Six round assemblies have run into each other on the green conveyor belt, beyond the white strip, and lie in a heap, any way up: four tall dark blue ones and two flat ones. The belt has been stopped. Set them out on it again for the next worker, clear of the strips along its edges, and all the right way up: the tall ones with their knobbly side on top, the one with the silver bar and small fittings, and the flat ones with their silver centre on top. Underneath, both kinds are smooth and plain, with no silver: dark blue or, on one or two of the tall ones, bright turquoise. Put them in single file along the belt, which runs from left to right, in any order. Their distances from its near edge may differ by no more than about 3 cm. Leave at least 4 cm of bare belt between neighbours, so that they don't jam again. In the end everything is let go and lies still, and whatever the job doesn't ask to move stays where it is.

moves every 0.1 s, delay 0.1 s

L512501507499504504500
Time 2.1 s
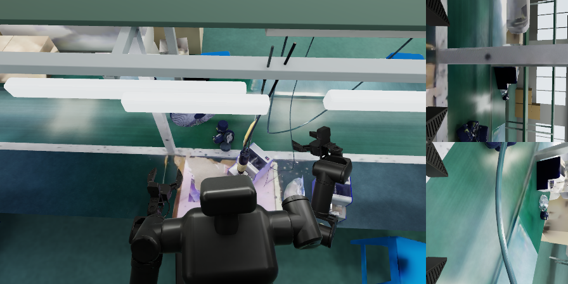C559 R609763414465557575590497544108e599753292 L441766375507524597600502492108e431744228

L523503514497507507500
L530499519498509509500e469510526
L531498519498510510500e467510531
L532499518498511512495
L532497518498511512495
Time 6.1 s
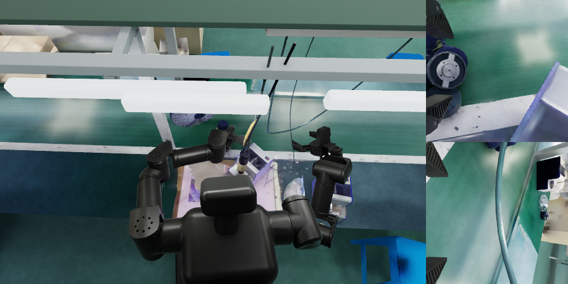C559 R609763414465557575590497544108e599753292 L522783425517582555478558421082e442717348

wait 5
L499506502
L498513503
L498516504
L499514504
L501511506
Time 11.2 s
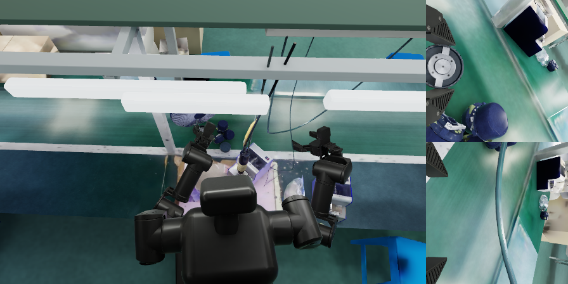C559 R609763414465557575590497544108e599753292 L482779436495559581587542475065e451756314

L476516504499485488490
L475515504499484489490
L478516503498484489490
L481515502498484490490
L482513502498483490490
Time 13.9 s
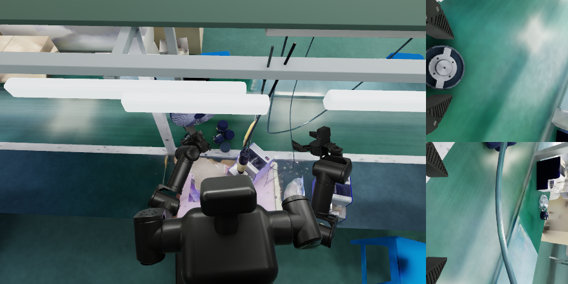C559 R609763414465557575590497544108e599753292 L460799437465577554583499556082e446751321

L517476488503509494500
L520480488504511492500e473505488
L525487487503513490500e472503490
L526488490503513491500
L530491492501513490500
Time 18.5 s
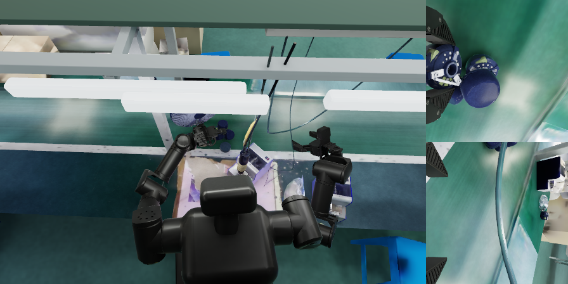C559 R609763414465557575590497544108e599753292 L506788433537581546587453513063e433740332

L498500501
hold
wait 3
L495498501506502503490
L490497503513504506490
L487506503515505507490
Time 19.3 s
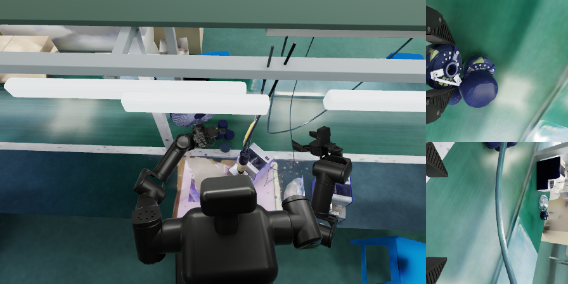C559 R609763414465557575590497544108e599753292 L504787434535579550589455508063e431740331

L488514501515505507490
L487518500514505507490
L488518499514505507490
L489516500514505508490
L491514498513504508490
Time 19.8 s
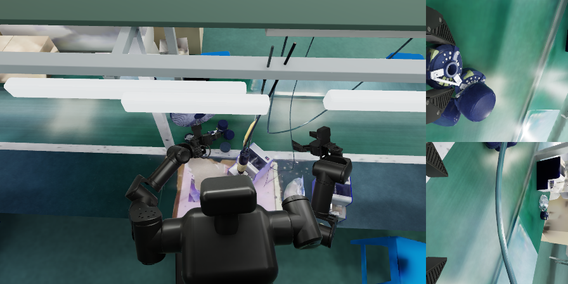C559 R609763414465557575590497544108e599753292 L497792436531566569594467489063e423743324

L495509497508503505490
L496508497508503505490
L494505500511503506490
L495507497508503505490
L496507497510503506490
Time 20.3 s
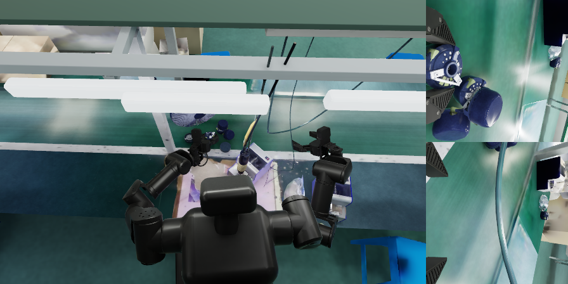C559 R609763414465557575590497544108e599753292 L493795436529555579596481479063e419745320

L495504499514503507490
L497509496507502505490
L498510496502501503490
L498505500
L499506500501500501520
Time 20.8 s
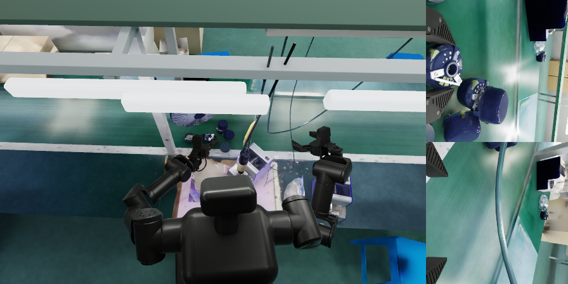C559 R609763414465557575590497544108e599753292 L492796436528545585596492473063e419747317

L500505500501500500520
L501504499500500500517
L501502499499500500507
hold
hold
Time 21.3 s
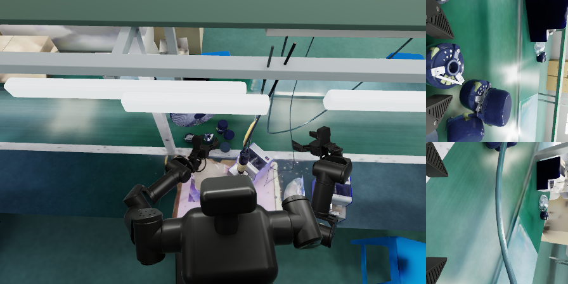C559 R609763414465557575590497544108e599753292 L492798436528545585596492473082e419747317

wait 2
L500488500
L499476500
L503471507499505501500
L509474512496509502500
L513477512497508502500
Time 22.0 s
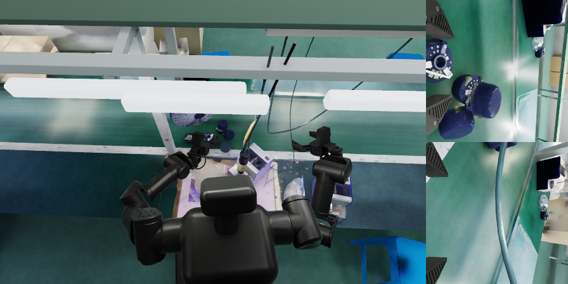C559 R609763414465557575590497544108e599753292 L494791437531548582595492468082e417744319

L516478510499507501500
L520486504500506499500
L518487503501504498500
L516491501502502498500
L515490501504501497500
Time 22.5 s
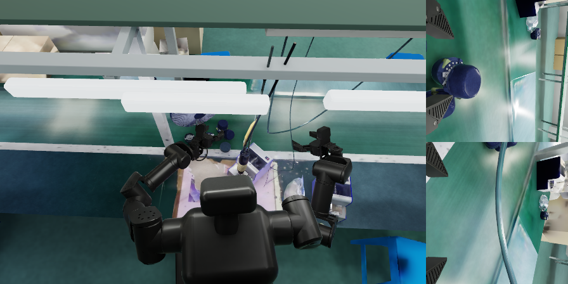C559 R609763414465557575590497544108e599753292 L502781440540548578591491459082e418740325

L513493501505500495500e510511494
L510498501505499495500e510513492
L506502501503498496500
L504503502503498497500
L504504504503499498500
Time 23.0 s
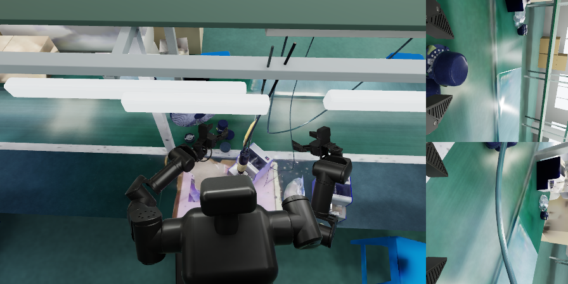C559 R609763414465557575590497544108e599753292 L507778442542538583591489459082e422743324

L504506503502499498500
L503506503
L503507502
L501505501
L500503500
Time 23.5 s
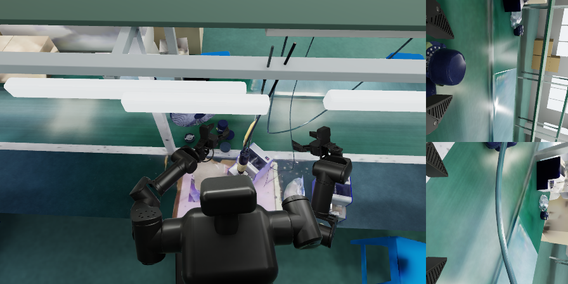C559 R609763414465557575590497544108e599753292 L509779443542535584591487460082e426745324

hold
hold
L504506505
L508511511
L508512512
L505512512
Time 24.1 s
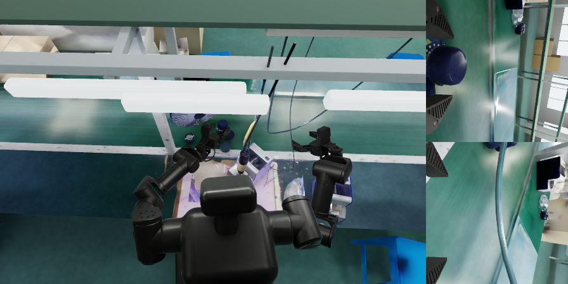C559 R609763414465557575590497544108e599753292 L511782446542534584591487460082e430745325

L504511511
L504510509
L502508508
L502507506
L500505504500500500468
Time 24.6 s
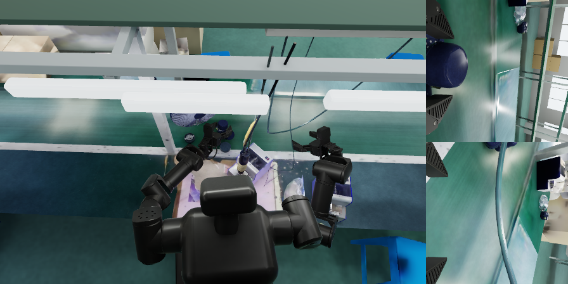C559 R609763414465557575590497544108e599753292 L514786451542534584591487460082e437745328

L500503501500500500468
L498503500500500500475
L499502499500500500485
L500503499500500500485
L500503499500500500485
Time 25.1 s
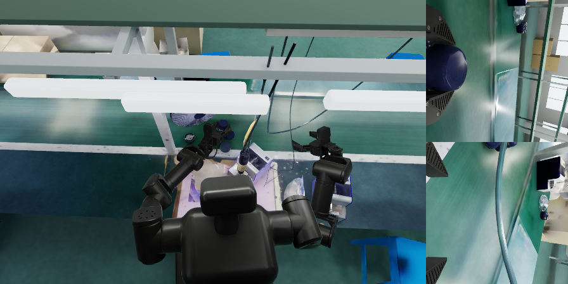C559 R609763414465557575590497544108e599753292 L514787451542534584591487460066e438744328

L500496499
L500489499
L499478500
L499470502
L499476503
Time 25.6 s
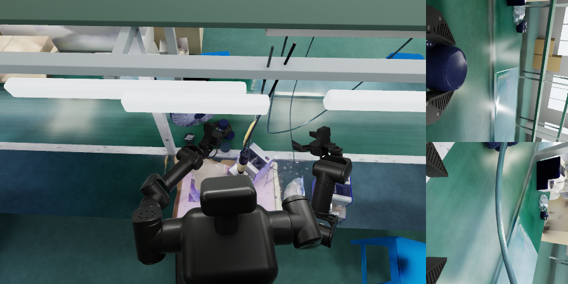C559 R609763414465557575590497544108e599753292 L514783450542535584591487460066e436744328

L499489502e495495504
L498498501
L498498502
L498497502
L498498502
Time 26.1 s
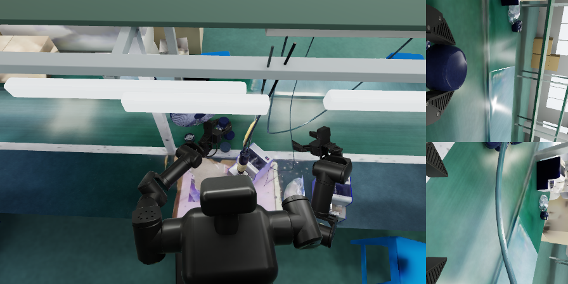C559 R609763414465557575590497544108e599753292 L514779451542534584591487460066e434742329

L499498501
L499498501
hold
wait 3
L500492494501502502490
L500484488502505503490
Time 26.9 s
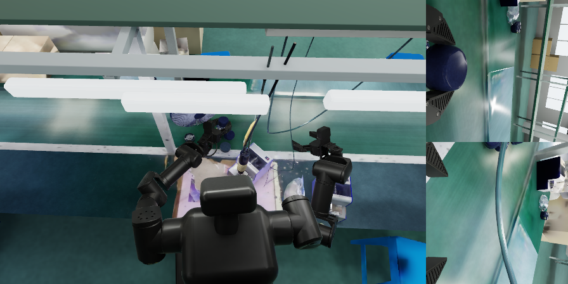C559 R609763414465557575590497544108e599753292 L514778451542534584591488459066e432742330

L500486485504511505490
L501493485506515508490
L496500485507515510490
L496500485508515510490
L494501484509515510490
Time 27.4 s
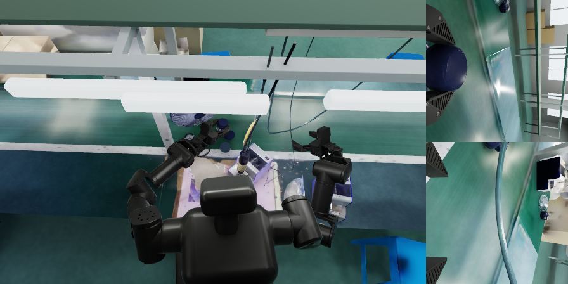C559 R609763414465557575590497544108e599753292 L513774443556532577580503440066e422738329

L493502484509514510490
L490504483509513510490
L490504482509513511490
L487505481509513512490
L486504481510512512490
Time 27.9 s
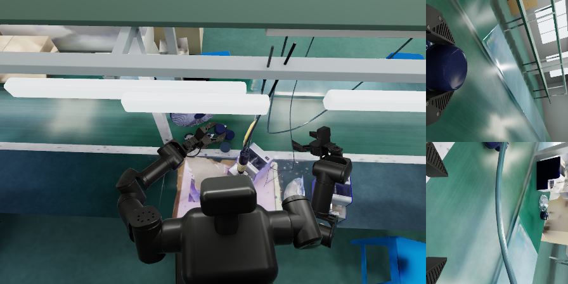C559 R609763414465557575590497544108e599753292 L509775434568532566560528425066e413734327

L483506480510510512490e482494490
L483507479510510513490
L481508478509509514490
L480508478509508515490
L480507477508507515490
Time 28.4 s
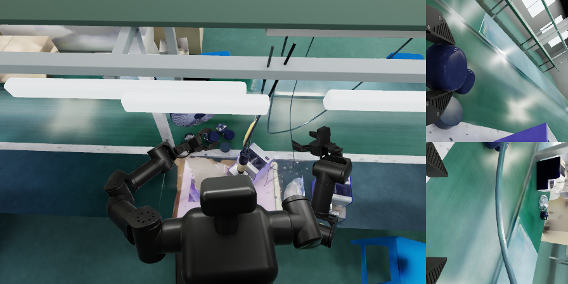C559 R609763414465557575590497544108e599753292 L499778424571537560535554424066e402729323

L481507477507506516490
L480507477506505517490
L481506477506505517490
L481507477505504518490
L482507477503502519490
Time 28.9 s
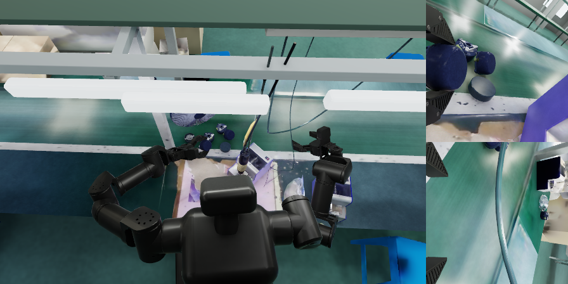C559 R609763414465557575590497544108e599753292 L488782413563551559509570430066e392721317

L484506477502501519490
L485505476501501519490e491494490
L485505477500501519490e495497494
L487505478499500518490
L488505479498499518490
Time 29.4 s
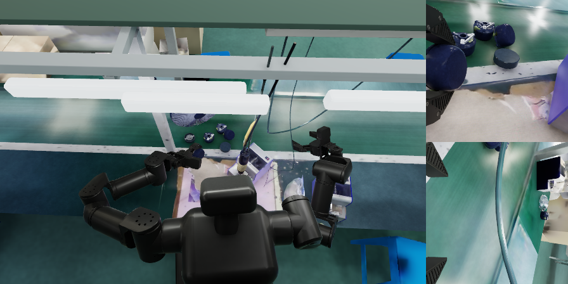C559 R609763414465557575590497544108e599753292 L478786402542569559482570431066e387717313

L489504479497499518490
L491504480496499518490
L492505481495498518490
L493506482494498517490
L494506483494498517490
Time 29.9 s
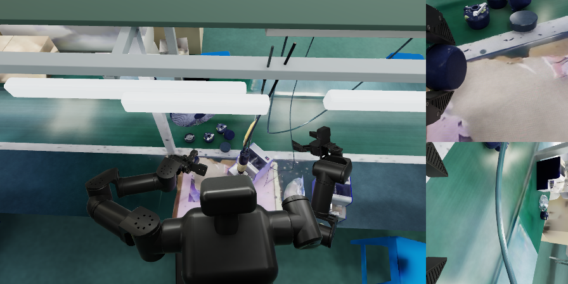C559 R609763414465557575590497544108e599753292 L470789392513583555463555425066e391715320

L492506485493497517490
L493507485493497517490
L495504494497498510490
L497506495496498509490e518500515
L494507494494496511490e522501517
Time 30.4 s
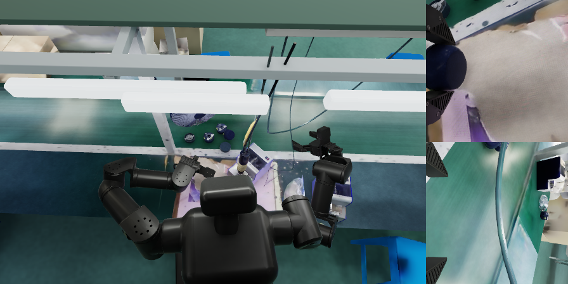C559 R609763414465557575590497544108e599753292 L466792385488588545455536418066e402712333

L498506495496498509490
L497505499498498506490
L498506498498499504490
L498507498499499503490
L499505499
